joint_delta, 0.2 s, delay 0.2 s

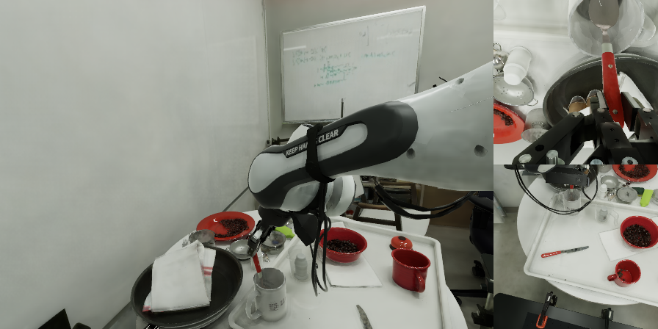R joints -108 -65 114 -109 95 140 -46, 695 126 177, 47 5 -88, -8 100 1, 17. Camera 392 564 534, 56 -79 -25, -83 -56 -7

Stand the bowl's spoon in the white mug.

R495489499510502498503483
